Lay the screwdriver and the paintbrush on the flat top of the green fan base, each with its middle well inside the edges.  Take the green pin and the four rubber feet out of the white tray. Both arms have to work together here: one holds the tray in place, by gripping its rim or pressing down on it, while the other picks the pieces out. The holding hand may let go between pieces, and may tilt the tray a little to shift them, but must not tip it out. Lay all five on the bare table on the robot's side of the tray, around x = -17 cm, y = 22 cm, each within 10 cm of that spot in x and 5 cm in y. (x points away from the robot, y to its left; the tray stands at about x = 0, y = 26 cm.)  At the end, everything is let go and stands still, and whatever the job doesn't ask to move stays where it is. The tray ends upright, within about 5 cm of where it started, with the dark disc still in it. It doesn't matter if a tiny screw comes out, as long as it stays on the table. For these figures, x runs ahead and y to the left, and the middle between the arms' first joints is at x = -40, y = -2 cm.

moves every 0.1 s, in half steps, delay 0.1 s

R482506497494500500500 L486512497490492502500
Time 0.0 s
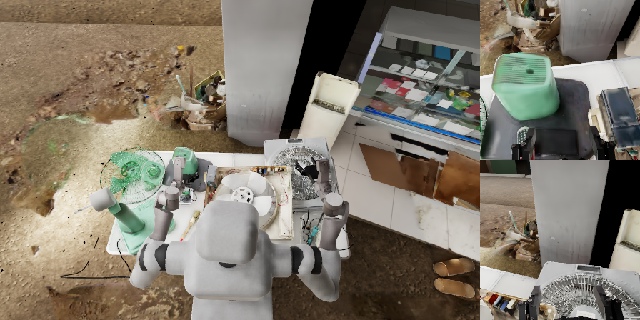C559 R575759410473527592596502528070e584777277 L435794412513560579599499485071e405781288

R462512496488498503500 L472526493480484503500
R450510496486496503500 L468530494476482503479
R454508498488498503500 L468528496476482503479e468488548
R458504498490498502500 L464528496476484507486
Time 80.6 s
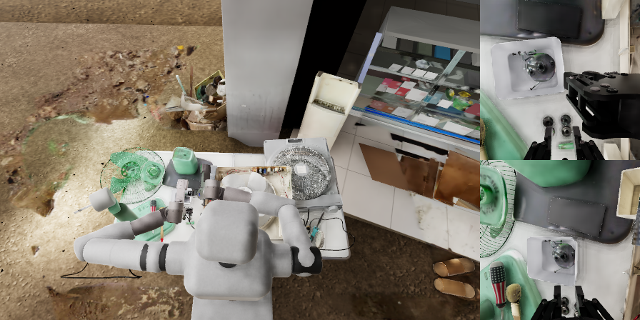C559 R438813386450583525586551503018e547758349 L433818370502592538600500494026e366739304

hold
hold
hold
hold
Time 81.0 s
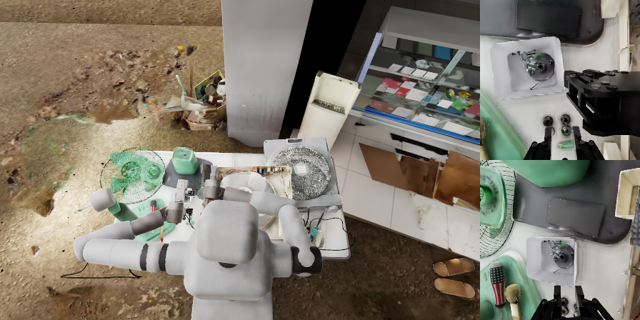C559 R438813386450583525586551502018e547758349 L433818370502593538600501494026e366739304

hold
hold
hold
hold
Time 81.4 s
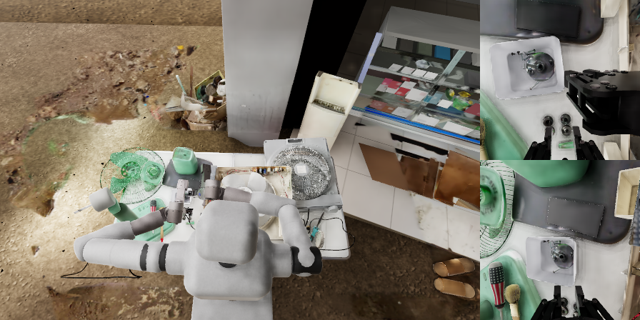C559 R438813386450583525586551502018e547758349 L433818370502593538600501493026e366739304

hold
hold
hold
hold
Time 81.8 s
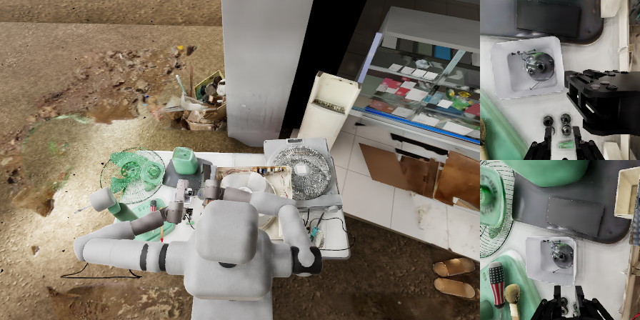C559 R438813386451583525586551502018e547758349 L433818370502593538600501493026e366739304

hold
hold
hold
hold
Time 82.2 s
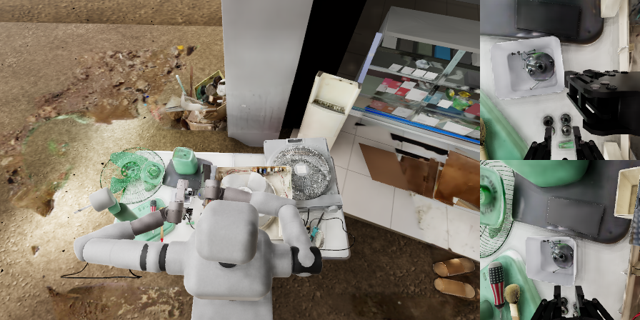C559 R438813386451583525586551502018e547758349 L433818370502593538600501493026e366739304

done
